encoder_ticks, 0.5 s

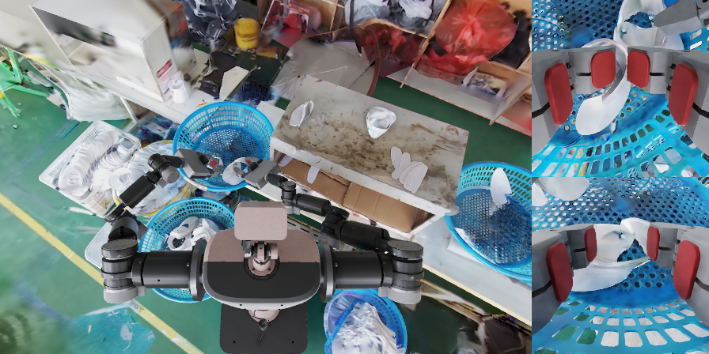R joints -56 124 -152 13 -36 -14 -122, 614 115 -300, 59 52 -62, 69 -72 4, 63. L joints -125 -68 139 -86 -42 58 14, 596 231 -274, 42 -43 -80, -82 -56 -12, 9. Camera -165 -9 1028, 47 0 -88, 0 -100 0
1412,3462,318,2197,1638,1888,665,63,627,1272,3626,1074,1568,2711,2210,9

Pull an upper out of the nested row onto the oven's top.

1415,3462,318,2193,1640,1887,663,62,594,1286,3615,1060,1539,2738,2217,9
